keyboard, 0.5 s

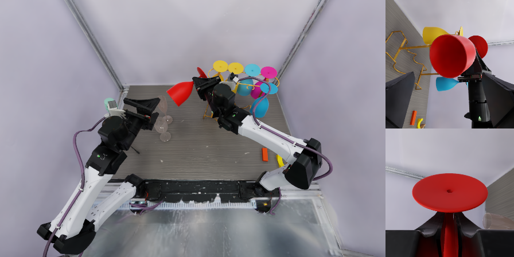R 4 464 500, -27 -1 96, 30 95 10, 11. L -161 478 368, 27 11 96, 25 -97 4, 86. Camera 855, -2 87 49, 100 3 0

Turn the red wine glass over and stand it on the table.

R> a39 r19 w14 k3 q2 j8 x11 L> d22 r10 s8 k1 e1 l5
